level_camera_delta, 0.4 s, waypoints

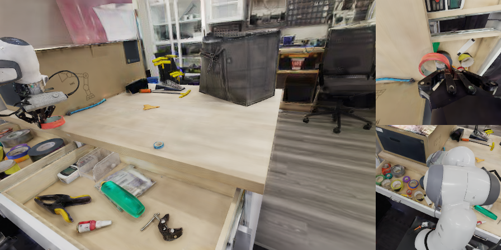R -650 288 686, -32 93 19, -54 -2 -84, 10. Camera 333, -4 45 89, 100 9 0

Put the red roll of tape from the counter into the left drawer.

R413554399500491496490
